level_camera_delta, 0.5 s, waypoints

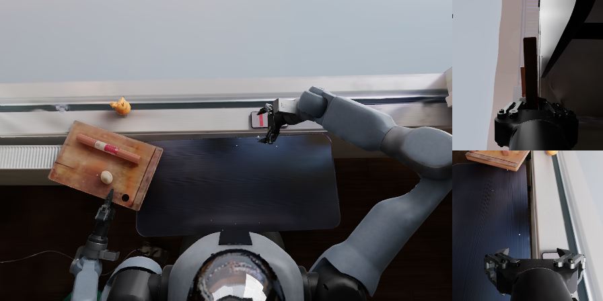R 102 1112 330, -50 87 0, 0 0 100, 102. L -452 1193 101, 24 -3 97, 2 100 3, 25. Camera 1225, -1 98 22, 100 1 0

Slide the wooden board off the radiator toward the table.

R500500500500500500501 L538508483499511499475
